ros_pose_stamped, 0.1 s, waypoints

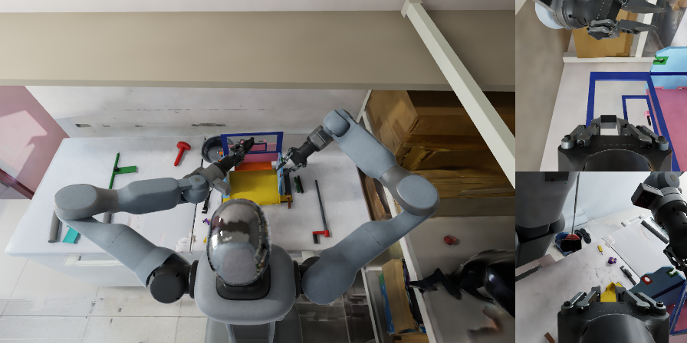R 417 -117 292, -26 67 -69, 65 65 39, 22. L 525 -10 356, 75 -66 0, 1 1 -100, 25. Camera -174 -43 1177, 56 1 -83, 1 -100 -1
right_pose: {position: {x: 0.4167, y: -0.1170, z: 0.2924}, orientation: {x: -0.287, y: -0.874, z: -0.304, w: 0.246}}
right_gripper: {position: 0.0222}
left_pose: {position: {x: 0.5251, y: -0.0105, z: 0.3557}, orientation: {x: -0.287, y: 0.646, z: -0.643, w: 0.296}}
left_gripper: {position: 0.0250}

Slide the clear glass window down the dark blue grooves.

right_pose: {position: {x: 0.4166, y: -0.1171, z: 0.2921}, orientation: {x: -0.287, y: -0.874, z: -0.303, w: 0.247}}
right_gripper: {position: 0.0235}
left_pose: {position: {x: 0.5266, y: -0.0111, z: 0.3498}, orientation: {x: -0.289, y: 0.647, z: -0.641, w: 0.295}}
left_gripper: {position: 0.0008}
